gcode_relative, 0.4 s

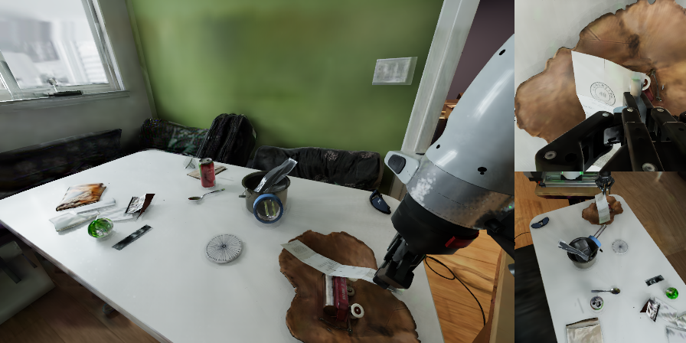R 299 260 139, 20 0 -98, -16 99 -3, 9. Camera 247 563 447, 71 -57 -43, -63 -77 -2

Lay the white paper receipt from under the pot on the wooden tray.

G91 G1 X-12.4 Y2.6 Z-22.1 A0.4 B0.3 C0.2 S0.5
